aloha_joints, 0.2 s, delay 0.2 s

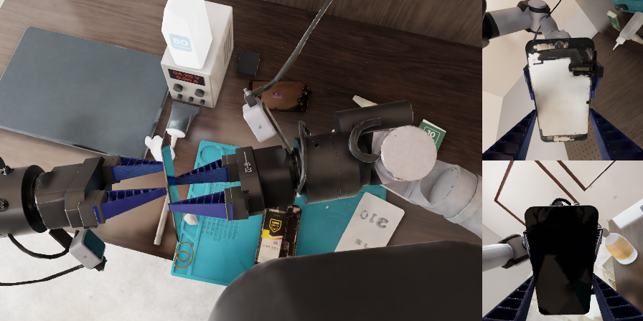R joints -34 -44 38 -113 -124 40 -118, 287 98 230, 0 100 0, 70 0 -71, 66. L joints -10 61 -13 -101 154 70 -37, 301 116 244, 0 -100 1, 72 -1 -70, 66. Camera 131 32 777, 33 -4 -94, -11 -99 0
[-0.181, 1.073, -0.226, -1.759, 2.687, 1.219, -0.643, 0.63, -0.596, -0.764, 0.669, -1.973, -2.161, 0.690, -2.053, 0.63]

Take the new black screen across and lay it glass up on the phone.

[-0.181, 1.073, -0.226, -1.759, 2.687, 1.219, -0.643, 0.79, -0.596, -0.764, 0.669, -1.973, -2.161, 0.690, -2.053, 0.59]
